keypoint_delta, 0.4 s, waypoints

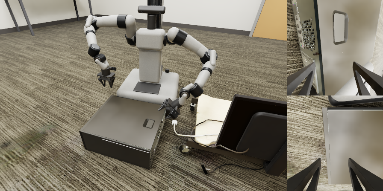R -245 557 933, -1 100 0, 95 0 -32, 50. L 121 647 746, -70 71 5, -69 -69 24, 68. Camera 871, 0 56 83, 100 0 0

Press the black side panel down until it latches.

R500500500495500501504500498 L494508489546546486454454518
